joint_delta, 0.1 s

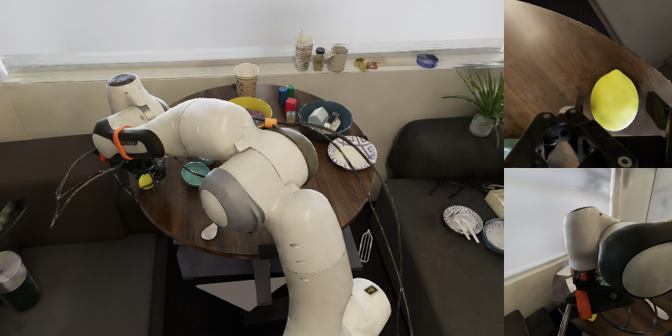R joints 37 26 1 -92 -1 118 74, 528 423 23, 0 0 -100, 56 83 0, 67. Camera -306 171 897, 70 -4 -71, -6 -100 0

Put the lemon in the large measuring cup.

R499494500495500500500501
